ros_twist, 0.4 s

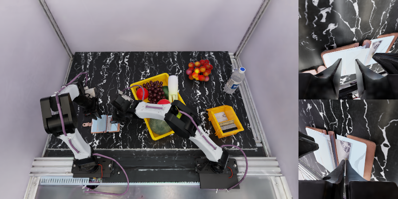R 241 233 19, 25 58 -78, 1 -80 -59, 0. L 263 317 29, 4 -33 -94, 9 -94 34, 24. Camera -172 14 963, 50 1 -86, 0 -100 -1

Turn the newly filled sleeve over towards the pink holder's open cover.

right_twist: {linear: {x: 0.001, y: 0.000, z: 0.000}, angular: {x: 0.00, y: 0.00, z: 0.00}}
right_gripper: {position: 0.000}
left_twist: {linear: {x: 0.000, y: 0.015, z: 0.038}, angular: {x: 0.00, y: 0.00, z: 0.00}}
left_gripper: {position: 0.025}
